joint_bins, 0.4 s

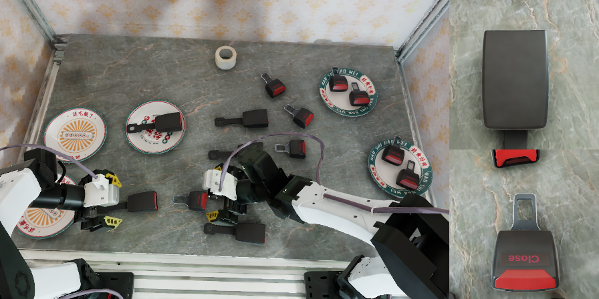R joints 44 92 40 4 -30 -30, 208 18 71, 6 77 -64, 100 -8 0, 87. L joints 23 84 39 -56 43 108, 196 254 64, 9 -69 -72, -99 -13 0, 83. Camera 3 8 839, 40 -2 -92, -1 -100 2

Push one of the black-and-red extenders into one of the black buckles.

130 139 129 142 130 130 233 118 131 123 149 130 113 225
